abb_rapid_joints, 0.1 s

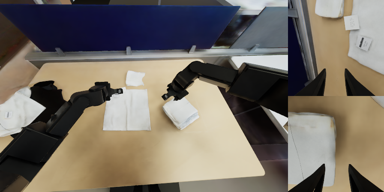R joints -58 35 81 -87 -29 67 53, 501 -164 105, 3 2 -100, 83 55 4, 40. L joints 12 -33 -26 106 -24 -43 -47, 552 233 127, 74 2 -67, -67 -3 -74, 31. Torso joints 40. Base. Camera 225 23 593, 50 -2 -87, -1 -100 2
T_ROB_R: MoveAbsJ [-57.9,35.1,81.2,-86.7,-29.1,67.1,53.1], vmax, fine, tool0;
T_ROB_R: g_MoveTo 39.7;
T_ROB_L: MoveAbsJ [11.8,-33.5,-26.0,105.9,-24.3,-42.7,-46.9], vmax, fine, tool0;
T_ROB_L: g_MoveTo 31.5;
Set_torso [40.0];
Set_base [0.0,0.0,0.0];

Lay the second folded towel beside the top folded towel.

T_ROB_R: g_MoveTo 40.1;
T_ROB_L: MoveAbsJ [11.6,-33.8,-25.8,106.2,-24.2,-42.8,-46.9], vmax, fine, tool0;
T_ROB_L: g_MoveTo 31.9;
